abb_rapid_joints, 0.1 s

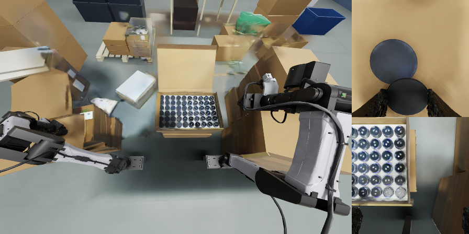R joints -13 78 98 -85 -7 -11, 273 -353 334, 43 3 -90, -1 -100 -4, 94. L joints 63 127 105 -57 -5 3, 199 740 89, 0 20 -98, 87 -49 -10, 39. Camera 57 -1 752, 34 -1 -94, -2 -100 1
T_ROB_R: MoveAbsJ [-13.5,77.9,98.2,-85.4,-6.9,-11.3], vmax, fine, tool0;
T_ROB_R: g_MoveTo 94.0;
T_ROB_L: MoveAbsJ [63.0,127.2,105.0,-57.1,-5.2,3.2], vmax, fine, tool0;
T_ROB_L: g_MoveTo 38.9;

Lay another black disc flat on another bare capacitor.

T_ROB_L: MoveAbsJ [62.9,126.0,106.9,-60.3,-5.6,3.3], vmax, fine, tool0;
T_ROB_L: g_MoveTo 35.1;
